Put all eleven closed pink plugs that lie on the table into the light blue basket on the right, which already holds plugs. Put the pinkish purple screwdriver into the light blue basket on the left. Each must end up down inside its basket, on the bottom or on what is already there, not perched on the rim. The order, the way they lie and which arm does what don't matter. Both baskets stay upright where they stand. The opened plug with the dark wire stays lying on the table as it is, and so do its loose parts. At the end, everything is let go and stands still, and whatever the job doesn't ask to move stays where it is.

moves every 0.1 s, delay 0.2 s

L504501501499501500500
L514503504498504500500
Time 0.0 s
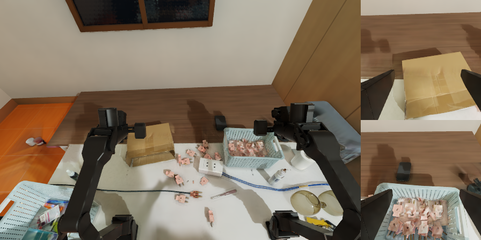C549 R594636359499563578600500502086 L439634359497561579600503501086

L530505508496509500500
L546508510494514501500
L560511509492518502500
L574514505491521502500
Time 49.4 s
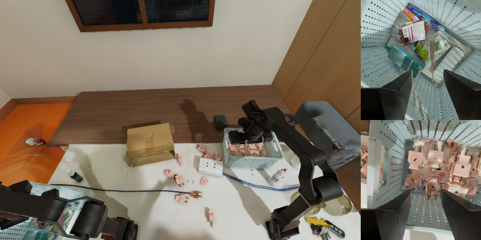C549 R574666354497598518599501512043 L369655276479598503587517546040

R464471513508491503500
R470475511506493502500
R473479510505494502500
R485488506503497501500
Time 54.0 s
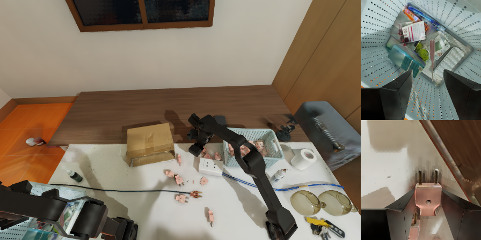C549 R526704370498600504558498581027 L369655276479598503587517546040

R502480499
R502473498
R508465497501503501490
R514461495503505502490
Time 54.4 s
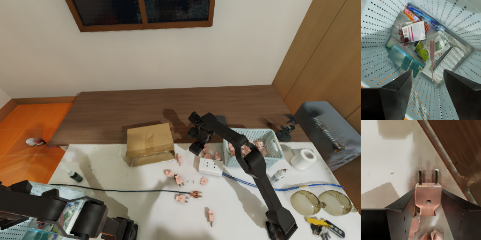C549 R526698370498600504558498581027 L369655276479598503587517546040

R522460494506509505490
R525459492508512507490
R526459492509514507490
R526459493509513507490
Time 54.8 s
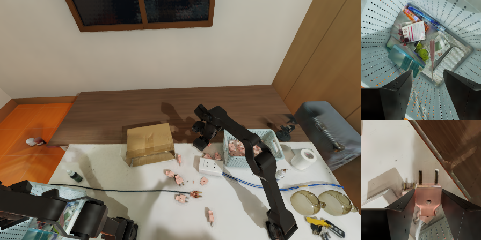C549 R533683368494599510565496576027 L369655276479598503587517546040

R526460492509513507490
R526461492509513507490
R523463493509513507490
R521465494508512506490
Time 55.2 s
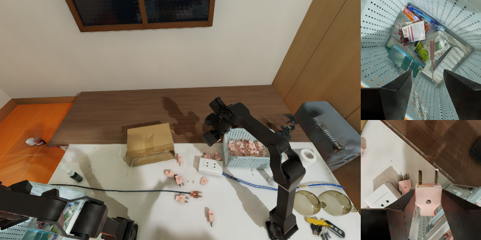C549 R543666365487596524578495562027 L369655276479598503587517546040

R520469495507511505490
R517474495506509504490
R511486497503506502490
R502495498
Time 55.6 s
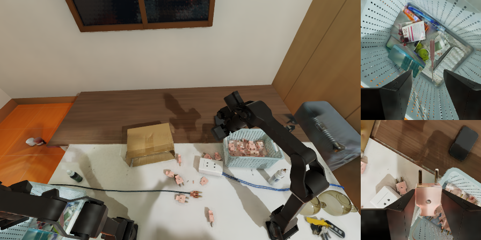C549 R551652363484591537587496548027 L369655276479598503587517546040

hold
hold
hold
hold
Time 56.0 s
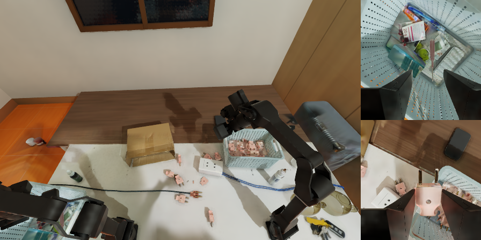C549 R553650362484590539589496545027 L369655276479598503587517546040

R509511501496504500490
R530538500488515499490
R554567493478528498490
R565581482473536497490
R560572474475534497490
R541547478483524497490
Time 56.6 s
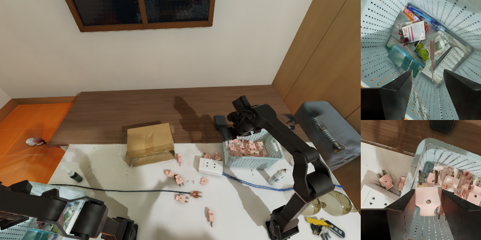C549 R567667360495597523598500521027 L369655276479598503587517546040

R516519489493510499490
R503503498
hold
hold
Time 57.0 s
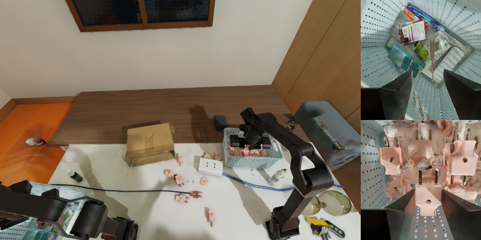C549 R581683354503600504600498492027 L369655276479598503587517546040

hold
R499502500
R499506500
R500504500500500500514
R501501500500500500514
R501500499499500500510
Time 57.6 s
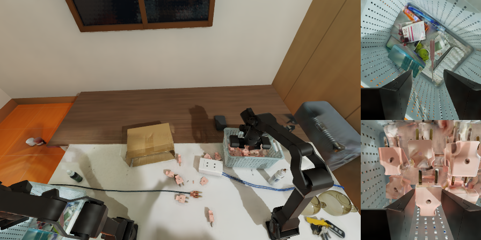C549 R581684354502600504600498493028 L369655276479598503587517546040

hold
R498488500500499500500
R494476501501498500500
R483467503503495501500
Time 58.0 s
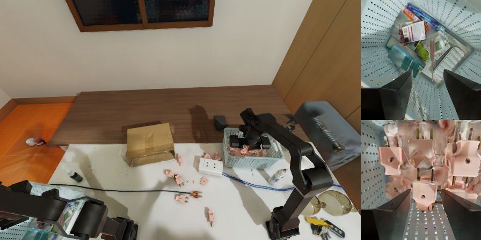C549 R581683354502600504600498493038 L369655276479598503587517546040

R473467504505492501500
R464468505506489502506
R462469506506489502506
R464473505505490502500
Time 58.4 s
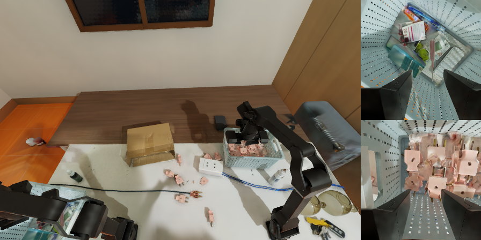C549 R573671355500600509600499501039 L369655276479598503587517546040

R467476505504491502500
R472480504503493502500
R475482504503494502500
R486490502502496501500
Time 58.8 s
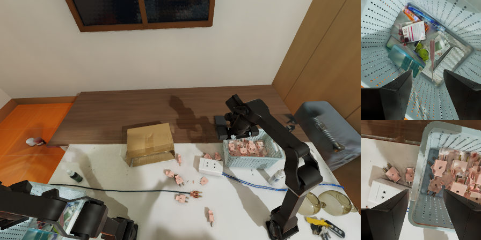C549 R559661357495599515599502515044 L369655276479598503587517546040

R496496500
hold
hold
hold
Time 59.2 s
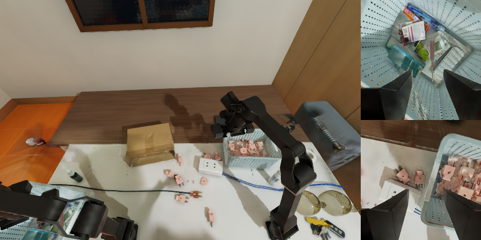C549 R554658358493598517598503520044 L369655276479598503587517546040

R498502501500498499500
R489508502499491498500
R479516504498482496500
R471523505498474495500
R468526505498470494500
R466528504498469494500
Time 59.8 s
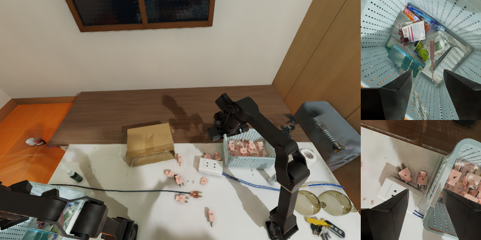C549 R548662359494599515593500536044 L369655276479598503587517546040

R469527501498471495500
R475523499499477496500
R484514499499485497500
R494505500500494499500
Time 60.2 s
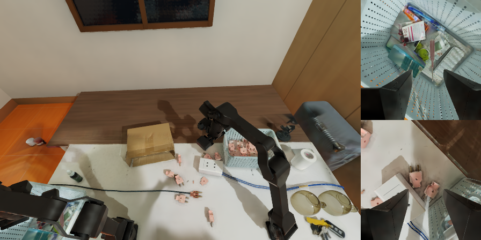C549 R535672360496599510571496570044 L369655276479598503587517546040

hold
hold
hold
hold
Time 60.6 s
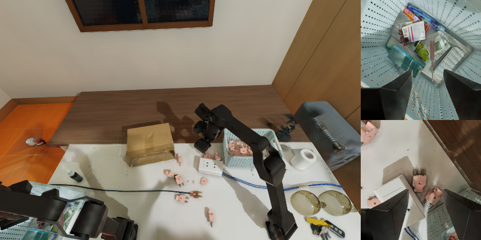C549 R533675360496599509564495577044 L369655276479598503587517546040

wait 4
R499512500496500499500
R499537501486502496500
R499557500479503495500
R500550498482502496500
R501524498491501498500
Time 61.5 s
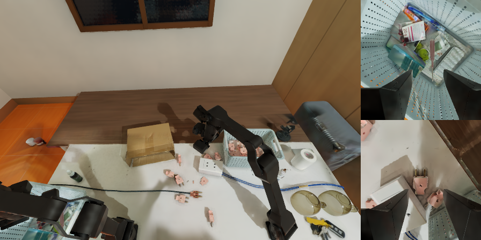C549 R532684360500600498565501576044 L369655276479598503587517546040

R500504500
hold
hold
hold
